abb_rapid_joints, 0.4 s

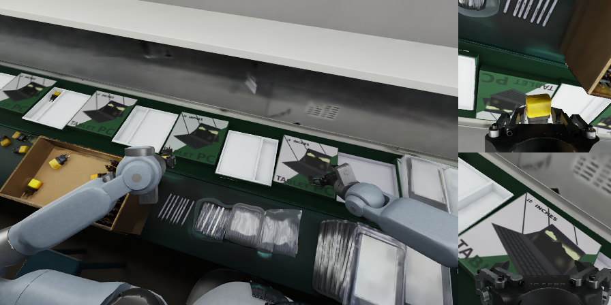R joints -133 -42 75 104 94 -16 22, 602 -178 116, 65 22 -73, 56 -79 26, 102. L joints 158 -4 -135 -134 35 -30 77, 409 400 259, 54 25 -80, -32 94 8, 40. Camera 105 75 932, 50 15 -85, 28 -96 0
T_ROB_R: MoveAbsJ [-133.3,-41.6,75.1,103.8,94.3,-15.8,21.8], vmax, fine, tool0;
T_ROB_R: g_MoveTo 102.5;
T_ROB_L: MoveAbsJ [157.6,-4.0,-135.5,-133.9,35.1,-29.6,77.5], vmax, fine, tool0;
T_ROB_L: g_MoveTo 39.7;

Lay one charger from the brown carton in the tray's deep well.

T_ROB_R: MoveAbsJ [-133.2,-41.0,78.2,99.0,105.1,-18.9,21.5], vmax, fine, tool0;
T_ROB_R: g_MoveTo 103.2;
T_ROB_L: MoveAbsJ [159.6,5.8,-133.4,-131.8,38.4,-28.2,77.7], vmax, fine, tool0;
T_ROB_L: g_MoveTo 24.8;
